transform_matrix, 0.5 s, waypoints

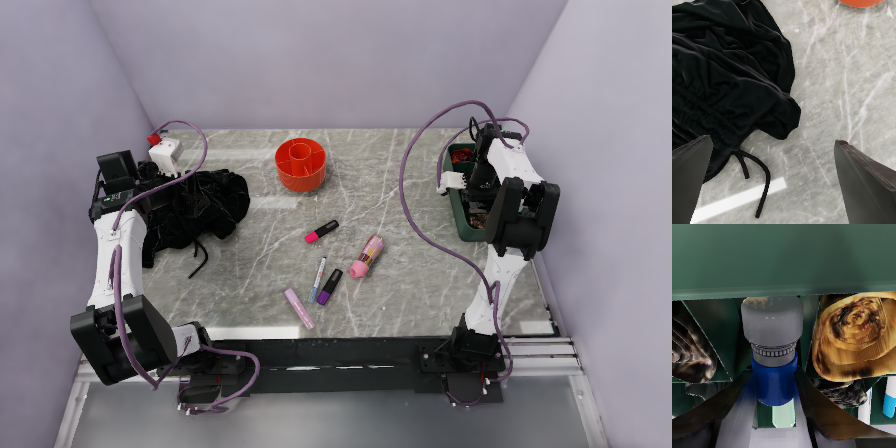R 411 -433 81, 2 -11 -99, 100 2 1, 27. L 332 335 217, 73 -33 -60, -32 -94 12, 86. Camera -175 11 956, 50 -2 -86, -1 -100 2
right matrix: -0.015 1.000 0.016 0.411 0.994 0.017 -0.111 -0.433 -0.111 0.014 -0.994 0.081; gripper: 0.027
left matrix: 0.601 -0.323 0.731 0.332 -0.103 -0.938 -0.330 0.335 0.792 0.123 -0.597 0.217; gripper: 0.086

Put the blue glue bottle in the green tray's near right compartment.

right matrix: -0.020 1.000 -0.017 0.406 0.995 0.018 -0.093 -0.425 -0.093 -0.019 -0.996 0.066; gripper: 0.000
left matrix: 0.601 -0.324 0.731 0.332 -0.104 -0.938 -0.331 0.334 0.793 0.123 -0.597 0.217
